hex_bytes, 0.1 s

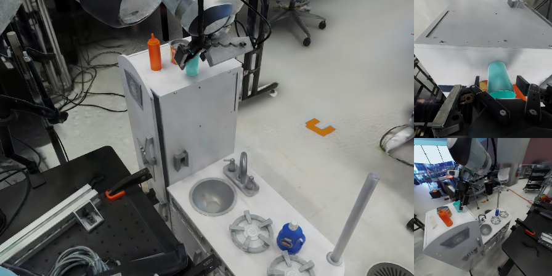R -44 507 886, -33 86 40, -78 0 -63, 74. Camera 924, 0 67 74, 100 0 0

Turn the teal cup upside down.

802804803800800800280
